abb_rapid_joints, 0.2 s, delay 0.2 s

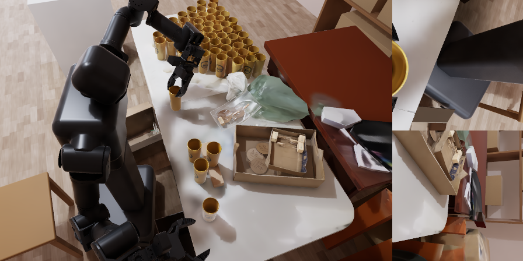R joints 8 -11 -56 -139 -3 55 78, 371 -429 239, 88 39 -26, 40 -91 0, 94. L joints 47 108 29 -104 32 -38 -82, 266 283 153, -47 -36 -81, -59 81 -2, 60. Camera 322 -656 1154, 4 57 -82, 100 -5 1
T_ROB_R: MoveAbsJ [8.0,-11.4,-55.7,-139.3,-3.1,54.6,77.6], vmax, fine, tool0;
T_ROB_R: g_MoveTo 94.4;
T_ROB_L: MoveAbsJ [46.8,108.0,29.1,-104.5,32.0,-37.8,-82.3], vmax, fine, tool0;
T_ROB_L: g_MoveTo 59.9;

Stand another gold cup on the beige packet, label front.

T_ROB_L: MoveAbsJ [51.7,128.6,37.0,-102.7,50.1,-16.0,-63.4], vmax, fine, tool0;
T_ROB_L: g_MoveTo 47.6;
